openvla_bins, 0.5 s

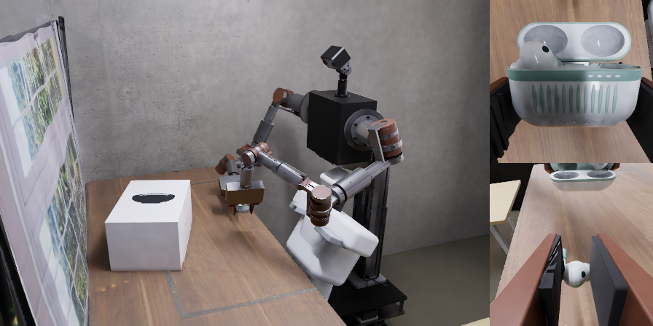R -24 169 1896, 17 67 -72, -98 8 -16, 15. L -9 193 1770, -7 74 67, 98 -6 17, 61. Camera 915, 0 -94 -34

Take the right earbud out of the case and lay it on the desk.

120 164 169 131 118 143 39 128 128 128 128 128 128 177
